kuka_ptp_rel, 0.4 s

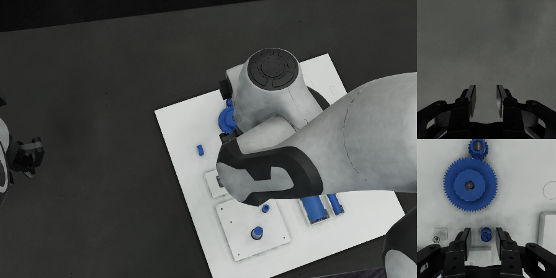R joints 7 18 8 -142 -7 160 -32, 458 -114 34, 1 0 -100, 16 -99 0, 30. L joints 14 -10 -9 -148 -2 139 -48, 430 290 181, 0 0 -100, 18 -98 0, 26. Camera 157 26 1007, 31 -6 -95, -18 -98 0

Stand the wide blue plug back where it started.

R: PTP_REL {A1 0.44, A2 -4.29, A3 1.12, A4 -1.84, A5 1.46, A6 -2.40, A7 0.31}
R: GRIP(29.7)
L: GRIP(26.2)
